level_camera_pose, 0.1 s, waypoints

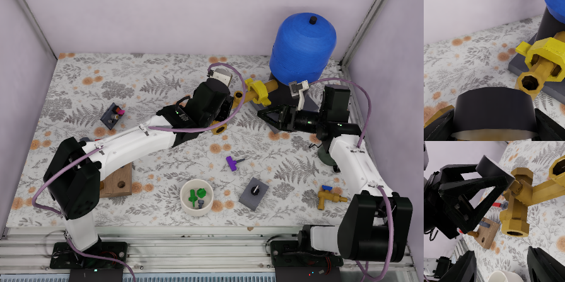R 170 706 485, -89 27 36, 43 77 48, 38. L 50 717 554, 32 50 81, 93 0 -37, 54. Camera 956, 3 87 49, 100 -4 0
R542676371411527536543577548038 L513679388532550581593500463054

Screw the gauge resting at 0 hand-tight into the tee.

R542676371411528536543576548039 L514680387550549571582500443013
